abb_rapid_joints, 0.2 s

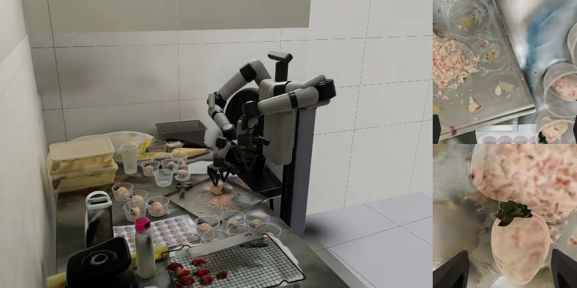R joints -52 8 -85 -98 -22 58 -68, 339 94 66, -2 0 -100, 89 45 -2, 55. L joints -22 105 -15 -133 -30 -62 -53, 310 289 233, 1 0 -100, 0 100 0, 89. Camera 941 1622 858, -34 -88 -34, -93 36 0
T_ROB_R: MoveAbsJ [-51.6,7.8,-85.0,-98.5,-22.2,58.1,-68.4], vmax, fine, tool0;
T_ROB_R: g_MoveTo 55.1;
T_ROB_L: MoveAbsJ [-22.1,104.9,-14.7,-133.4,-30.0,-62.3,-52.5], vmax, fine, tool0;
T_ROB_L: g_MoveTo 89.3;

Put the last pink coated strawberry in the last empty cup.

T_ROB_R: MoveAbsJ [-50.1,6.8,-85.6,-96.1,-23.4,57.3,-66.8], vmax, fine, tool0;
T_ROB_R: g_MoveTo 54.8;
